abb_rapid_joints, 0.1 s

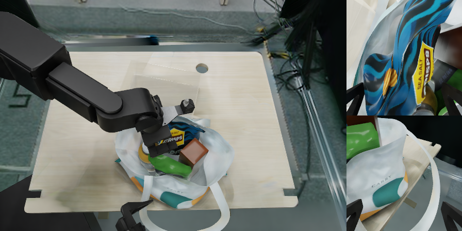R joints 2 6 -2 -112 -6 0 42, 443 -237 103, 93 -1 -36, 0 -100 1, 99. L joints 81 0 -92 65 90 50 -66, 562 -61 155, 24 -6 -97, -25 -97 0, 99. Camera 436 -279 747, 27 37 -89, 83 -56 3
T_ROB_R: MoveAbsJ [1.8,5.8,-2.2,-112.3,-6.1,0.3,41.5], vmax, fine, tool0;
T_ROB_R: g_MoveTo 99.2;
T_ROB_L: MoveAbsJ [81.2,-0.3,-92.5,64.7,90.0,50.2,-66.3], vmax, fine, tool0;
T_ROB_L: g_MoveTo 99.3;

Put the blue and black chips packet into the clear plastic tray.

T_ROB_L: MoveAbsJ [80.2,-0.4,-92.8,63.2,89.8,49.0,-65.7], vmax, fine, tool0;
